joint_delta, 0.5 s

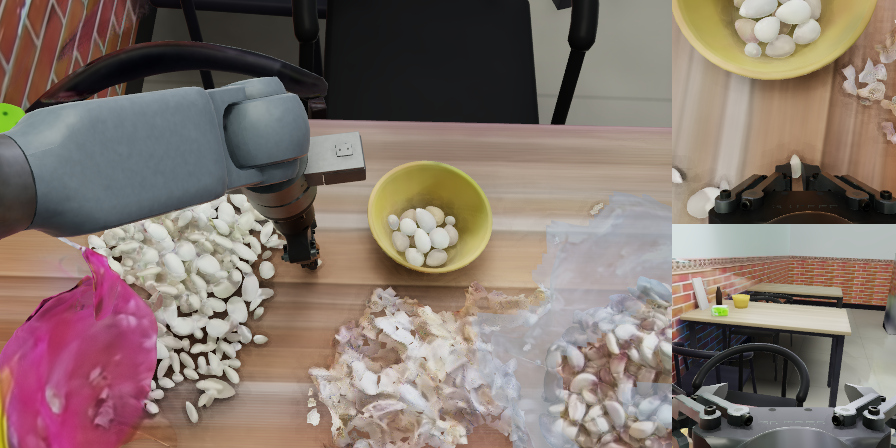R joints -95 62 71 135 39 -33 -25, 423 -323 310, 93 28 -24, 29 -96 2, 103. L joints -33 -60 95 -76 -58 39 36, 538 138 11, 4 -13 -99, -97 -24 0, 10. Camera 105 50 945, 46 6 -88, 13 -99 0

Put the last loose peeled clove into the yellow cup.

L443512508463514508537490
